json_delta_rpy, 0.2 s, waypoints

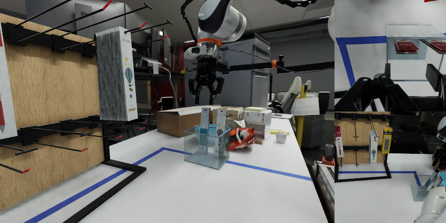R 429 -230 209, 0 17 -99, -100 6 1, 53. Camera 191 398 267, 54 -83 -13, -84 -54 -2

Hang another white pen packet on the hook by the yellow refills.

{"arm": {"position": {"x": -0.3, "y": -0.2, "z": -1.3}, "rotation": {"roll": 0.3, "pitch": -0.1, "yaw": 0.0}}}
